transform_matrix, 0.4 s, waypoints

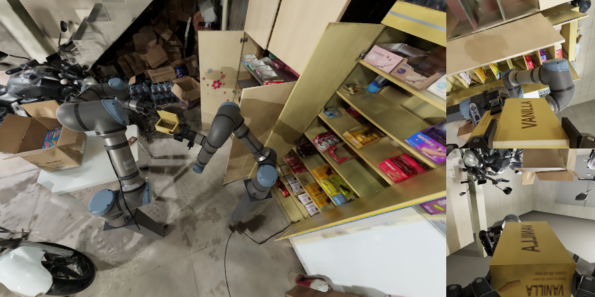R 433 100 432, 45 87 22, -89 47 -2, 79. L 509 147 496, -48 -88 -3, -26 11 96, 80. Camera -324 -13 1188, 57 -20 -80, -21 -97 10
right matrix: 0.115 -0.885 0.451 0.433 0.185 0.465 0.866 0.100 -0.976 -0.016 0.217 0.432; gripper: 0.079
left matrix: 0.838 -0.265 -0.478 0.509 -0.467 0.108 -0.878 0.147 0.284 0.958 -0.033 0.496; gripper: 0.080

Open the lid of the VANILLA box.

right matrix: 0.115 -0.884 0.453 0.433 0.185 0.467 0.865 0.100 -0.976 -0.015 0.217 0.432; gripper: 0.062
left matrix: 0.878 -0.065 -0.474 0.517 -0.475 -0.004 -0.880 0.142 0.055 0.998 -0.035 0.494; gripper: 0.061
